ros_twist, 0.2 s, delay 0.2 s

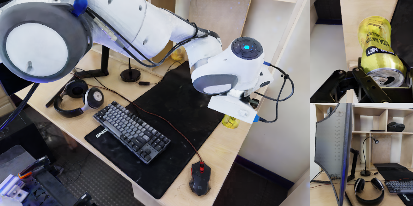R 732 -393 135, 45 1 -89, -2 100 0, 55. Camera 113 -472 638, 61 45 -66, 58 -81 -2

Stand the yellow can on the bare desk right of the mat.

twist: {linear: {x: 0.000, y: 0.002, z: 0.002}, angular: {x: 0.00, y: 0.00, z: 0.00}}
gripper: {position: 0.055}
